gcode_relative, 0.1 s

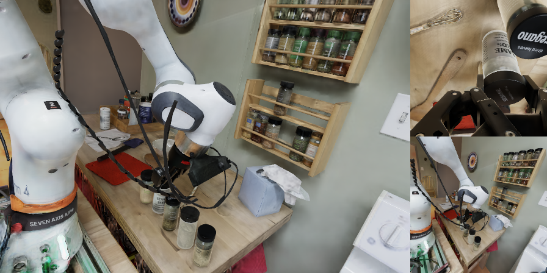R 275 -62 109, -6 41 -91, -99 -13 1, 50. Camera -99 -521 510, 70 62 -36, 70 -69 17

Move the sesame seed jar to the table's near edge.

G91 G1 X0.2 Y-0.1 Z-2.7 A0.0 B0.0 C0.0 S10.4
